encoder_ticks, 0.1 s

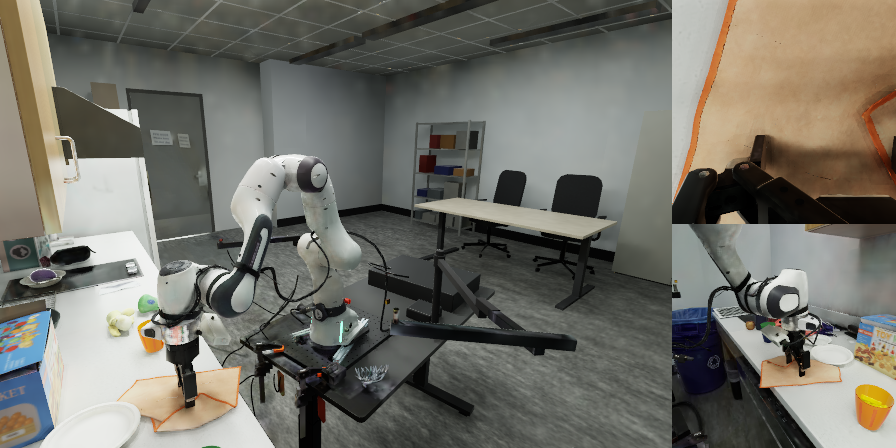R joints 3 15 -2 -129 0 146 17, 549 15 2, 3 -1 -100, 27 96 0, 88. Camera 856 776 622, -74 -64 -23, -65 76 0
2085,2217,2031,577,2047,3707,2244,88

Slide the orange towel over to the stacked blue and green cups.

2013,2225,2018,557,2050,3714,2063,87
